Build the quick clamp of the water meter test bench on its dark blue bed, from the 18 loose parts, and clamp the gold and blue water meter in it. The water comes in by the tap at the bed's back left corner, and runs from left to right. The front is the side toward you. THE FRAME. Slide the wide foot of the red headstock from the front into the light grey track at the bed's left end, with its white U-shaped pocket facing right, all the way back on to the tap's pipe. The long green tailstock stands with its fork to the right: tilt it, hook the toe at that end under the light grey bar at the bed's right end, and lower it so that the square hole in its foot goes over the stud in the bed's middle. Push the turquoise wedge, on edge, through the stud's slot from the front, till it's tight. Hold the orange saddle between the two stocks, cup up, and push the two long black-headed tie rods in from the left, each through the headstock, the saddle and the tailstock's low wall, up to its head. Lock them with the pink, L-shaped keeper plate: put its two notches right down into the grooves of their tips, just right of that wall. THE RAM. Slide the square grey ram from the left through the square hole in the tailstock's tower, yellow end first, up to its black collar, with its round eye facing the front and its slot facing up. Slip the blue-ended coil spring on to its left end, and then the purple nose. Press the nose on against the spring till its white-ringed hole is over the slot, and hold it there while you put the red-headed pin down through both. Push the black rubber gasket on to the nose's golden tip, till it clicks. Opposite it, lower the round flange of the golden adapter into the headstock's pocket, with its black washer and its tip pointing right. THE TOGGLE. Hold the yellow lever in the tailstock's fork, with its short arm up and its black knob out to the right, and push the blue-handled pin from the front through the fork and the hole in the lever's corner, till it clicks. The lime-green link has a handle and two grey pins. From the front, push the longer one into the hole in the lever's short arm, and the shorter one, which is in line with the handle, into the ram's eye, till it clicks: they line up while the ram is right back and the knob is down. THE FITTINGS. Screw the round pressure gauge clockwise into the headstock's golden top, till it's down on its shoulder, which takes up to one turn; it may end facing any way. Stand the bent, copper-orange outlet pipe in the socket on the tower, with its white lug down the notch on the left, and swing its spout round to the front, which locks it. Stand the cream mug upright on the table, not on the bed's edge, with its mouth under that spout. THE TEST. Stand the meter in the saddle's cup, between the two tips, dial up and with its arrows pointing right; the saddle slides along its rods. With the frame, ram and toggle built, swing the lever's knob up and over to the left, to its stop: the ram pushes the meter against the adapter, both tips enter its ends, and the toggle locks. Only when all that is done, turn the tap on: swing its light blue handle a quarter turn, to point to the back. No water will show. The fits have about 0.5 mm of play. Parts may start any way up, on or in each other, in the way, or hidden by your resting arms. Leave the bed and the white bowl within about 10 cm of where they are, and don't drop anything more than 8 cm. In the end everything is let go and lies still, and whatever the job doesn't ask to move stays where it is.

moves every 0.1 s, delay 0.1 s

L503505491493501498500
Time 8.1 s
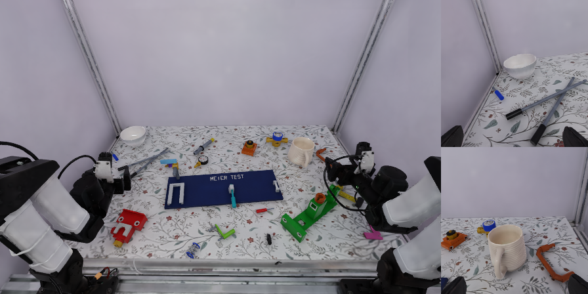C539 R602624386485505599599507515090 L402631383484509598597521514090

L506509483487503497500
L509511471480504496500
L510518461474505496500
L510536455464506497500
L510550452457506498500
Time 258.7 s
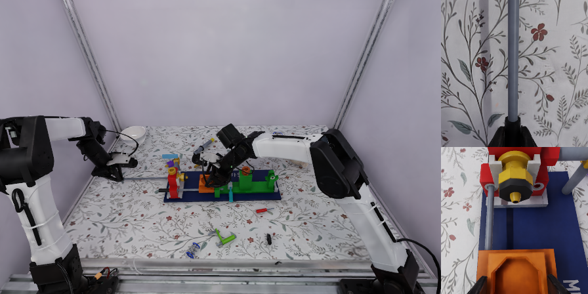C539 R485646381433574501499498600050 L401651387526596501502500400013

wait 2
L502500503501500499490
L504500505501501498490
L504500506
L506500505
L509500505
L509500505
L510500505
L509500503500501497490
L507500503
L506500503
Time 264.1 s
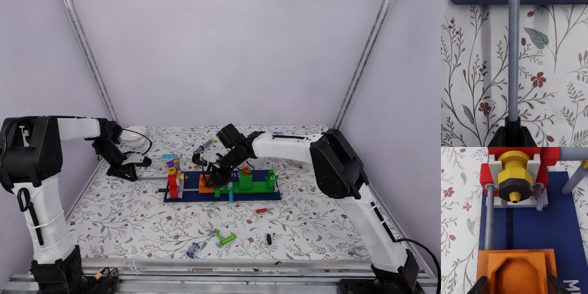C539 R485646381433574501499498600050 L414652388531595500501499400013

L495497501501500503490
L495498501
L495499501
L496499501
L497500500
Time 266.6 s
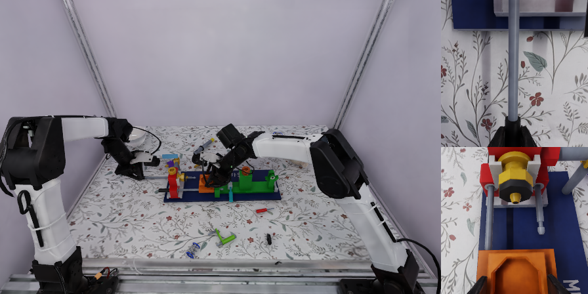C539 R485646381433574501499498600050 L421650387527596501501501400013

L506506502
L505506501
L502505501
L499504501
L498503500
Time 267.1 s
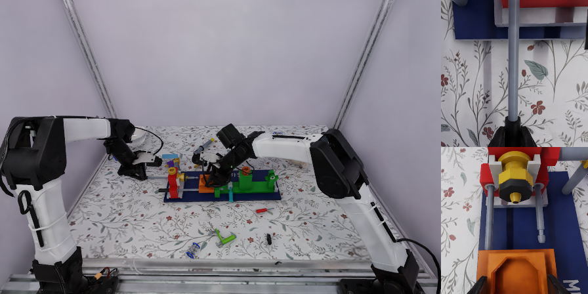C539 R485646381433574501499498600050 L424651388528596502500502400013

L498503500
L498503500
L498503500
L498503500
L497502500
L497502500
L496501500
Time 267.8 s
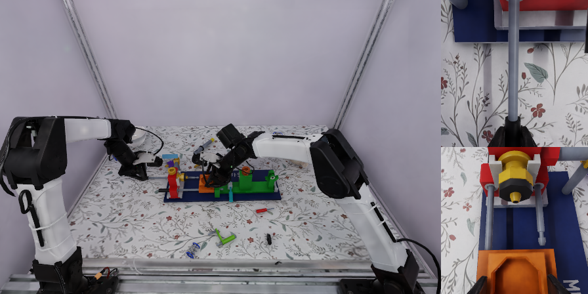C539 R485646381433574501499498600050 L424651388530595501500501400013

L496501500
L496501500
L500500500
L503499501501499502490
L504499501
L507499501
L510499501
L511499501
L511499501
L511499501
L509499501
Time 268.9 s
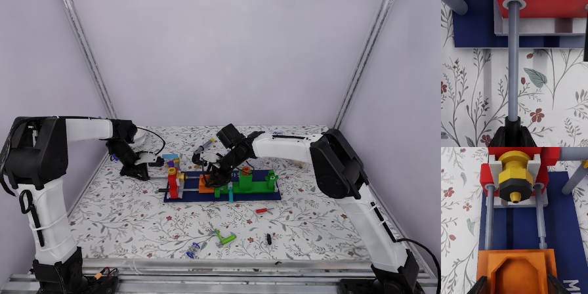C539 R485646381433574501499498600050 L426651388530595501501501400012

L506499502
L504499502
L504499502
L504499502
L504499501
L503499502
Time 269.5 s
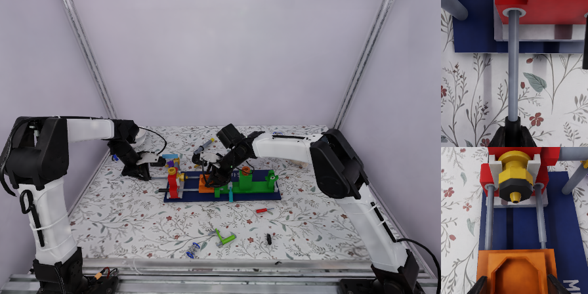C539 R485646381433574501499498600050 L427651388530595501501501400012

L501499502
L499499502
L497499502
L497499502
L498499501
L498499501
L498499501
L498499501
L498499501
L498499501
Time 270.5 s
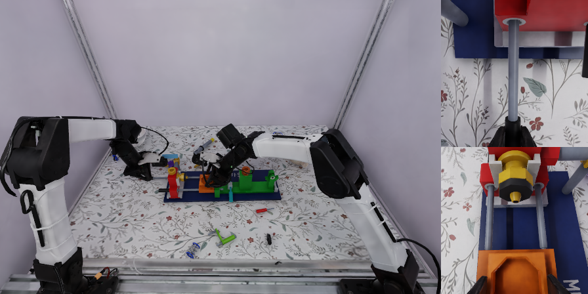C539 R485646381433574501499498600050 L429651388529596501501501400012

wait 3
L501500500500500499490
L502500500
L502499500500500498518
L502500500500500498518
L502500500500500498516
L503499493497501497500
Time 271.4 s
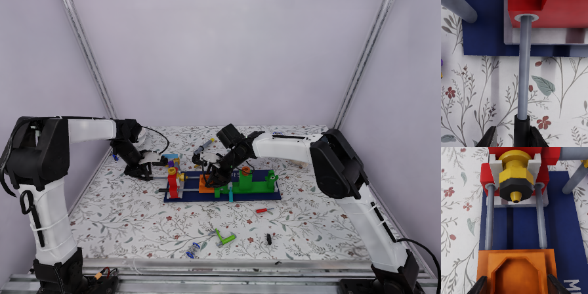C539 R485646380433574501499498600050 L428651390527596505503505400029

L503499492497502497500
L503499493497502497500
L503499493497502497500
L500492490496502497500
L497486487495503497500
L494476487495502498500
L491468490496502498500
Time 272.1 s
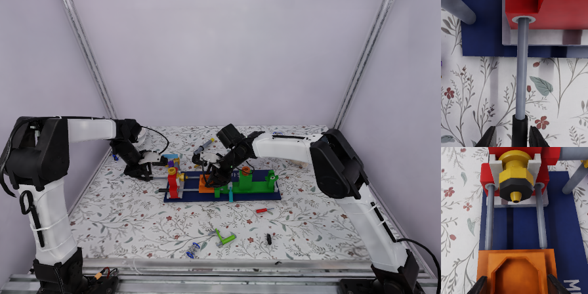C539 R485646380433574501499498600050 L428651389528596504502503400029

L493463496499502497500
L496464499501503495500
L490474498501502491500
L483482497501500488500
L479490495501497482500
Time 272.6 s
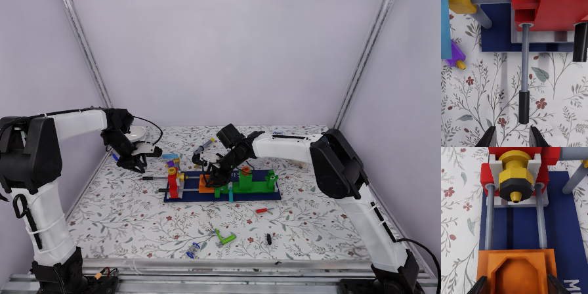C539 R485646380433574501499498600050 L425640390532595507502507400029

L480495493502495478500
L487500491502496474500
L493500494504496472500
L496499498506496471500
L497499498506496470500
